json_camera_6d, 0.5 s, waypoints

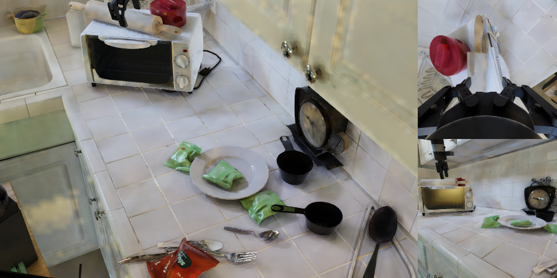R -241 -381 1501, 13 58 80, -40 77 -50, 78. Camera 903, -1 -78 -62
{"arm": {"position": [-0.241, -0.381, 1.501], "rotation": [0.909, 0.251, -0.333, -0.396, 0.773, -0.496], "gripper": 0.078}}

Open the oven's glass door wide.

{"arm": {"position": [-0.275, -0.348, 1.429], "rotation": [0.984, 0.109, -0.144, -0.124, 0.987, -0.098], "gripper": 0.078}}
